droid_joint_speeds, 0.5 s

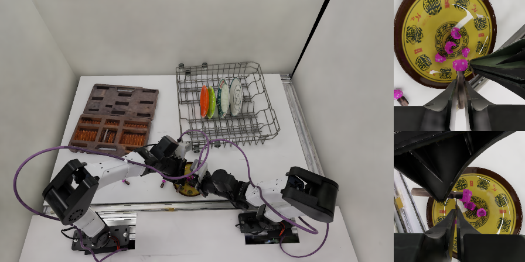R joints 59 75 9 41 0 0, 166 -37 56, 48 78 -40, 85 -53 0, 2. L joints -49 94 53 -21 20 -23, 171 0 64, 3 -56 -83, -53 -71 46, 11. Camera -166 -9 984, 52 -7 -85, -10 -99 2

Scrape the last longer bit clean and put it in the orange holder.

[-0.01, 0.16, 0.07, 0.10, 0.00, 0.00, 1.00, 0.00, 0.00, 0.00, 0.00, 0.00, 0.00, 1.00]
